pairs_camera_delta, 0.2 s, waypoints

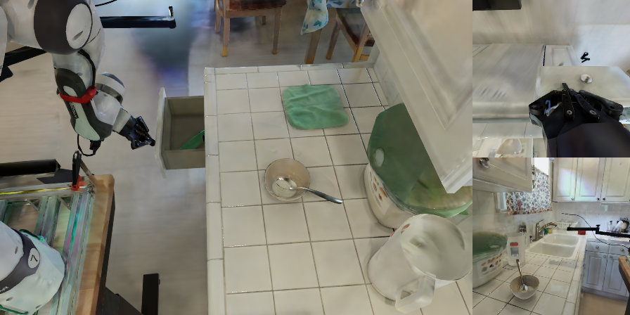R -289 -51 1153, 51 43 75, -9 -84 54, 0. Camera 834, 0 -56 -83

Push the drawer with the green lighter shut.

position x=+65 y=-1 z=+3 rotation rx=-0.3 ry=+8.0 rz=-4.8
